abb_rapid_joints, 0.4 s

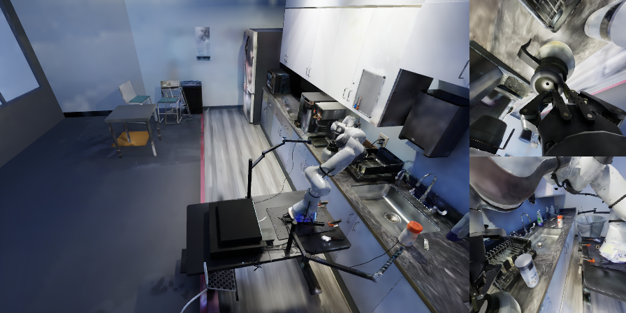R joints 0 42 58 -88 -25 126 -69, 495 558 209, -2 36 -93, -81 -56 -19, 21. Camera -796 -1037 1280, 16 81 -56, 98 -19 0
MoveAbsJ [0.1,42.2,58.5,-87.9,-25.4,126.0,-68.8], vmax, fine, tool0;
g_MoveTo 21.5;

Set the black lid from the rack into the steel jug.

MoveAbsJ [-3.1,42.4,59.3,-91.9,-24.7,130.5,-70.4], vmax, fine, tool0;
g_MoveTo 0.0;
